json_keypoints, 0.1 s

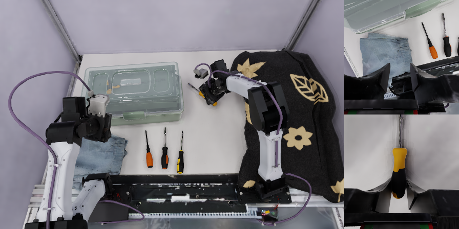R 443 -136 18, 33 32 -89, 70 -71 0, 33. L 188 299 194, 54 -14 -83, -25 -97 0, 45. Camera -175 10 948, 50 4 -86, 1 -100 -4
{"right": {"points": [403.8, -175.3, 124.7, 425.0, -117.5, 18.4, 462.0, -155.2, 18.4]}, "left": {"points": [122.7, 315.4, 293.1, 179.8, 267.0, 193.8, 196.0, 330.2, 193.7]}}

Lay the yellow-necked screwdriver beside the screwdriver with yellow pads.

{"right": {"points": [394.4, -171.0, 192.9, 434.8, -123.4, 89.9, 448.4, -138.0, 90.4]}, "left": {"points": [122.8, 315.4, 293.2, 179.8, 266.8, 193.9, 196.2, 330.4, 193.8]}}
